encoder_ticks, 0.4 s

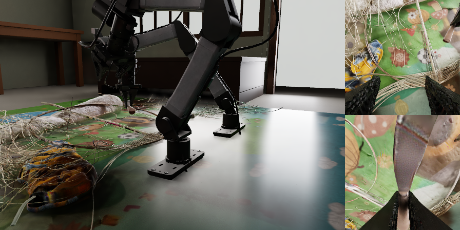R joints 17 124 109 -74 -2 58, 402 -77 91, 0 4 -100, -66 -75 -3, 16. L joints 2 60 66 -63 11 12, 257 187 231, 54 -18 -82, -25 -97 5, 68. Camera -342 826 277, 50 -85 -19, -86 -51 0
2246,3461,3293,1202,2028,2708,16,2072,2735,2802,1331,2178,2181,68

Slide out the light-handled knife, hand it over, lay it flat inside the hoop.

2359,3387,3273,1155,2106,2824,0,1974,2650,2607,1567,2231,2191,60
